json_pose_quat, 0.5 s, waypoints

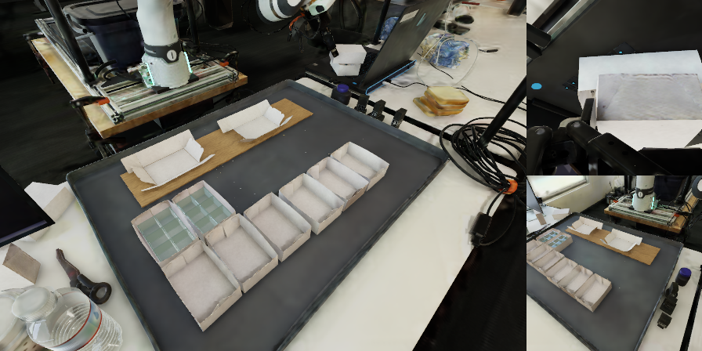R 323 548 87, 38 42 -82, -73 68 1, 88. Camera 919 -362 469, -52 47 -72, 66 75 1
{"arm": {"position": [0.323, 0.548, 0.087], "rotation": [0.273, -0.380, 0.875, 0.123], "gripper": 0.088}}

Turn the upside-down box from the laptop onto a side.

{"arm": {"position": [0.324, 0.551, 0.086], "rotation": [0.273, -0.385, 0.873, 0.121], "gripper": 0.044}}
